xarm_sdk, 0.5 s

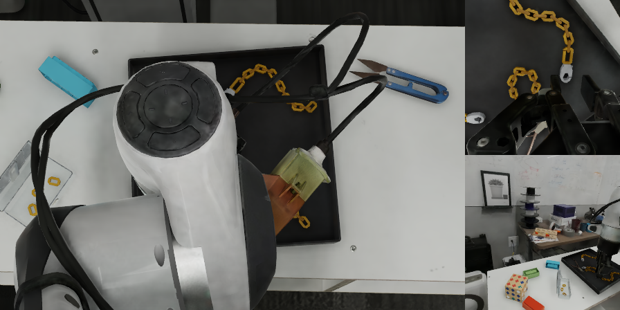R 586 61 32, -1 1 -100, -76 65 1, 30. Camera 448 5 858, 22 2 -98, 1 -100 -2
arm.set_servo_cartesian([585.9, 60.9, 31.7, 179.3, 0.1, -130.8])
arm.set_gripper_position(286)

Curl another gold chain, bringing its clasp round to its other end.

arm.set_servo_cartesian([586.1, 57.0, 16.8, 179.8, 0.0, -133.1])
arm.set_gripper_position(291)
